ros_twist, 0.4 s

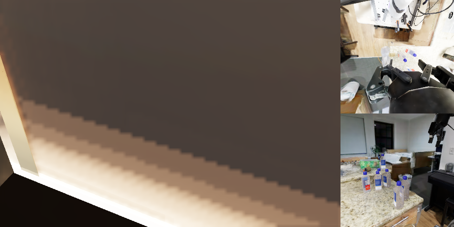R 302 -59 397, 5 24 -97, -5 97 24, 88. Camera 129 945 849, 31 -68 -66, -91 -41 0

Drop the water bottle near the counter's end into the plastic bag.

twist: {linear: {x: 0.040, y: 0.037, z: -0.047}, angular: {x: -0.09, y: 0.02, z: -0.02}}
gripper: {position: 0.065}
